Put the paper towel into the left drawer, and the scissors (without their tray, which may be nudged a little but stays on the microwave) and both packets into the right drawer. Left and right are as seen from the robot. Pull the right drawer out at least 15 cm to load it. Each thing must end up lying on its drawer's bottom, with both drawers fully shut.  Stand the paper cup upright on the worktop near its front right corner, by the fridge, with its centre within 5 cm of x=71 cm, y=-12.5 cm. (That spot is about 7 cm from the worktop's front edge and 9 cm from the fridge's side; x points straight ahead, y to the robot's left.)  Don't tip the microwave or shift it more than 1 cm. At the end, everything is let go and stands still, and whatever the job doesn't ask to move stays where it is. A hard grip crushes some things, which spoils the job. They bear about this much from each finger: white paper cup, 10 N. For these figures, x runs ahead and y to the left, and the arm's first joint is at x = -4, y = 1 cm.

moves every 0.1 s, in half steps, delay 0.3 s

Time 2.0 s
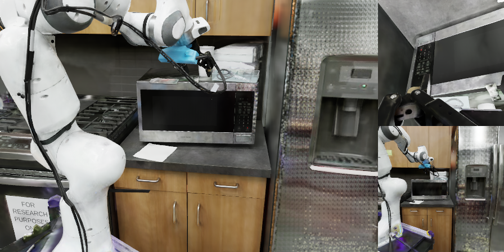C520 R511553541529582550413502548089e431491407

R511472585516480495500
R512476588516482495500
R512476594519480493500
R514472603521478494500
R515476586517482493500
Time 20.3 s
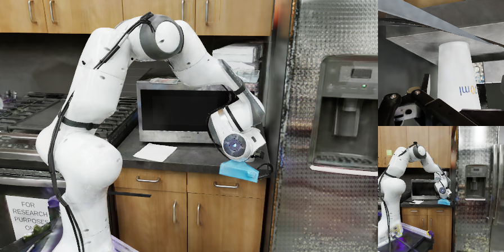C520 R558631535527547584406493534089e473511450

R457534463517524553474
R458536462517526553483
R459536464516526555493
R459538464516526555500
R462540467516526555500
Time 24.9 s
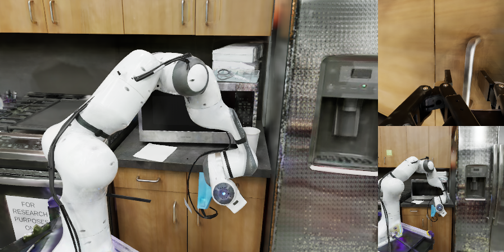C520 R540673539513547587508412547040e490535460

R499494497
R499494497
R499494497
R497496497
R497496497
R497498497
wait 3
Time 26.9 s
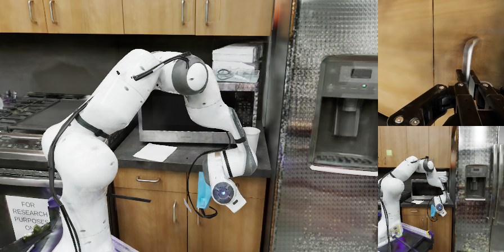C520 R540672539513547587508412547011e489534459

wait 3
R496500478
R493500454
R489500423
R484500397
R481500379
R484500397
R485500395
R485502395
R484500390
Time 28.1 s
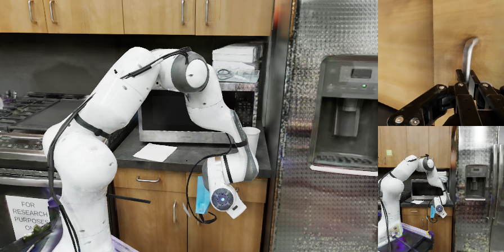C520 R539672531514547587508412546011e490532457

R486500405
R485500401
R486502397
R484500390
R487500408
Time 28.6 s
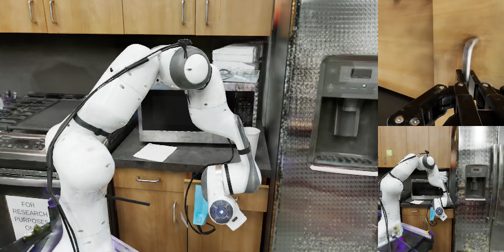C520 R536672514514547587508412546011e492528451

R487502402
R486502399
R484502390
R487500408
R486500403
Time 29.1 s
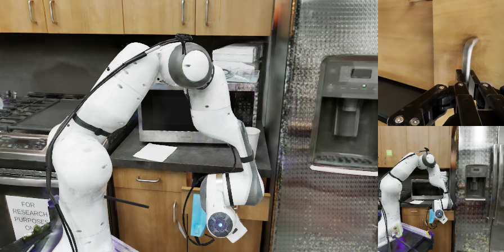C520 R534672499514547587508411546011e493526445

R486502399
R485502395
R487502408
R489502415
R490502424
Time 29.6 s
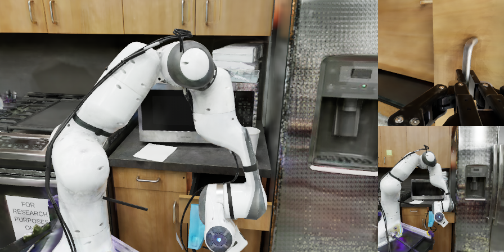C520 R531672484514546587508411546011e496526440

R492502432
R493502441
R493502448
R493502454
R494502458
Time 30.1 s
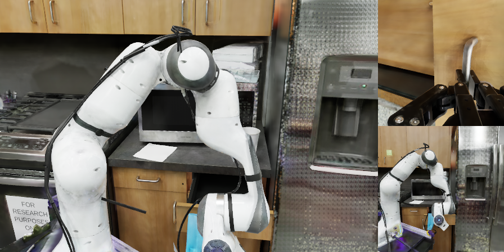C520 R530672473514547587509412546011e497525435

R496502461
R496502461
R496502461
R496502465
R497502470
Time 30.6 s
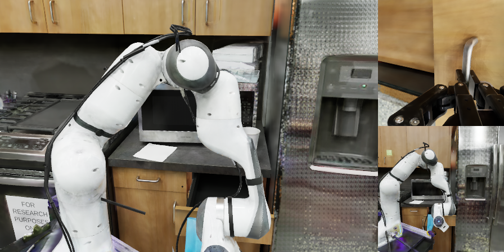C520 R529672468514547587509412546011e498525433

R499502477
R498502480
R499502483
R499502483
R499502483
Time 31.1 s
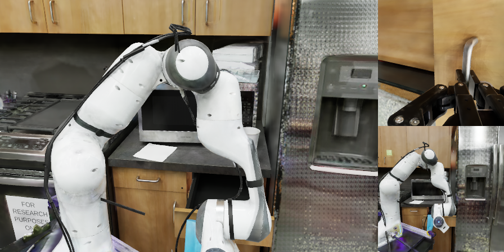C520 R528672465514547587509412547011e498525432

R500502487
R500502494
hold
R503502505
R502502507
R502502507
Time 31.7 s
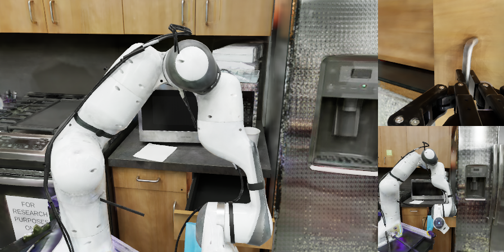C520 R528672462514547587508412547011e499525430

R502502507500498500530
R502502507500498500530
R502502507500498500529
R501504504499498502519
R497504503499500502510
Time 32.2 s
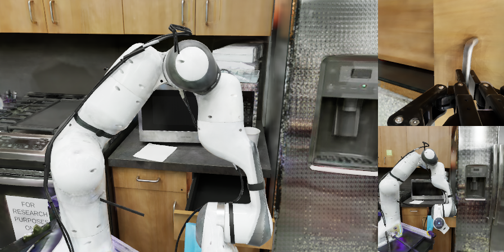C520 R528672462514547587507412546017e499525430

R497504503
R497504503
R497502503
hold
hold
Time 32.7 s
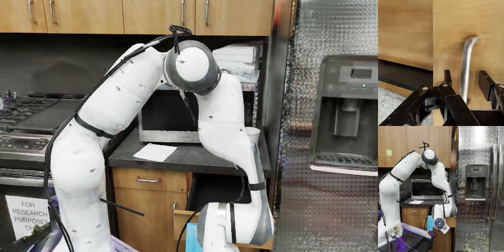C520 R529672462513547587507412546041e499526430

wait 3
R498478472
R492456445497500501500
R492422445483498507500
R493388456469496511500
R498364487456494513500
R495348517450492514500
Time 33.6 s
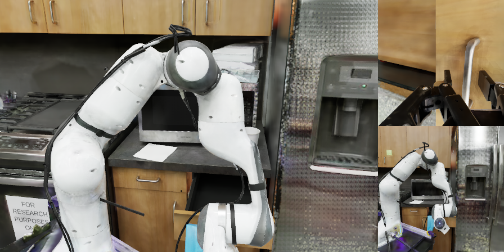C520 R527672460512548587508412548041e497524430

R491346556448490511500
R489350576450488507500
R488378584460490502500
R489406582470490497500
R491432577476490497500
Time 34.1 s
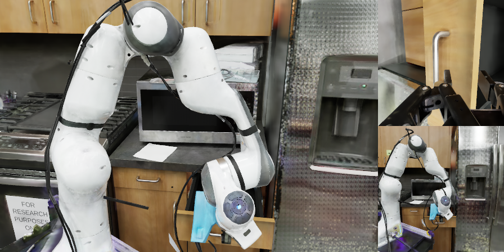C520 R529654459501571571512430570041e476504428

R491460548482494497500
R498466547484494497500
R506464554483492495500
R510458568483490495500
R510462562485492495500
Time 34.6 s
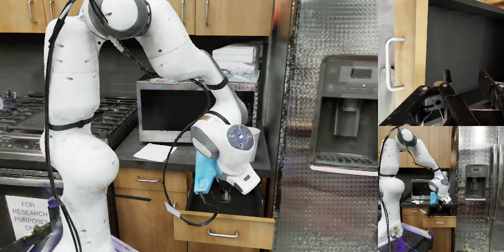C520 R528639476496582557507443582041e458496425

R511460566485492493500
R513460567485492495500
R514456576483490495500
R512462561487492494500
R513462565485492493500
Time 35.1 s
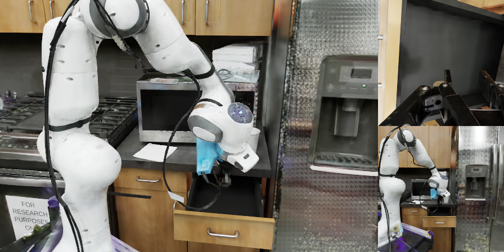C520 R529634488493587549501451587041e456495427

R514464567485492493500
R516462576483490495500
R513472565485492495500
R514462582483492493495
R516452597478490491495
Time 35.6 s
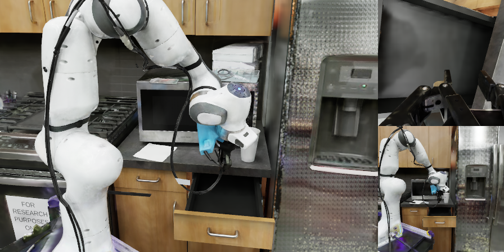C520 R530626501493591541495459591041e454495429

R517428612478492483500
R516412622478496476500
R514398616481502467500
R513390605485506462500
R512386588488510457500
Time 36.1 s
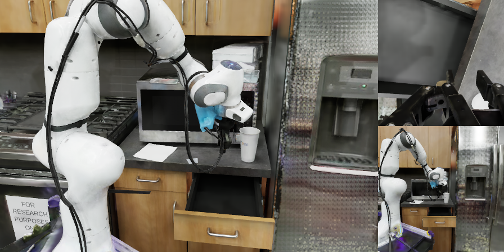C520 R531616519499595530487470594036e454496433

R513380573492512453500
R510374562495514450500
R508372555497514449500
R505372550497516449500
R507372546495516448500
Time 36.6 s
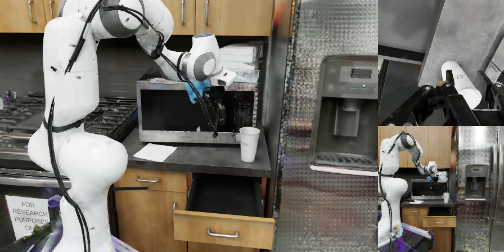C520 R533598538522595522484481597036e451496435

R508370547496518446500
R510370549496518446500
R513372565496518446500
R517374579494518446500
R522400591493516456500
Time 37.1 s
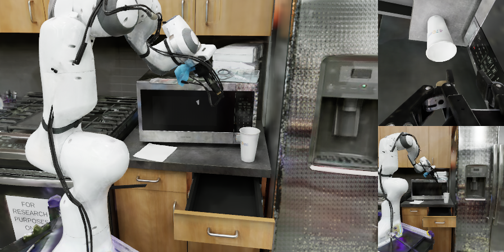C520 R533573551557580518487487598036e447495434

R526428598492514464500
R532448600493512470500
R532466579492508479500
R533474582491508482500
R532478585490508484500
